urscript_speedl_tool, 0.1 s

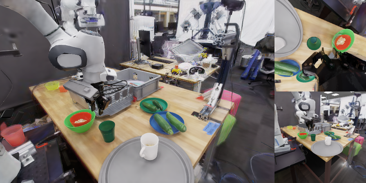R -206 351 535, -14 98 11, -87 -17 47, 42. Camera 497, -2 44 90, 100 5 0

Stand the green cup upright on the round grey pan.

speedl(in_tool([-0.011, -0.233, 0.001, 0.12, -0.11, 0.65]), a=5)
rq_move(132)
